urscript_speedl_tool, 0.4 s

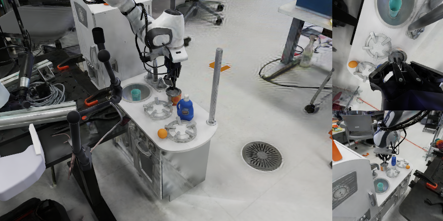R 28 768 1090, 0 100 0, 42 0 91, 12. Camera 865, 0 64 77, 100 0 0

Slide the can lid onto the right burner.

speedl(in_tool([0.000, 0.000, 0.000, 0.00, 0.00, 0.00]), a=5)
rq_move(219)
